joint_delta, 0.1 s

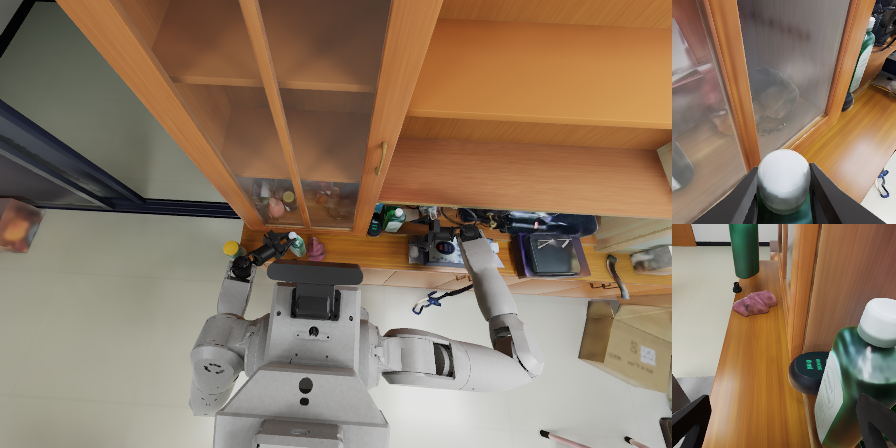R joints 10 -63 7 95 -44 11 74, 438 -333 166, 7 95 -29, 100 -7 1, 89. L joints -33 19 7 -140 8 32 41, 368 146 229, 66 -67 -33, -71 -71 1, 30. Camera 51 -44 1274, 34 2 -94, 6 -100 0

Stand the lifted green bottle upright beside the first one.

R598473453571490499444501 L519500452494483509474470
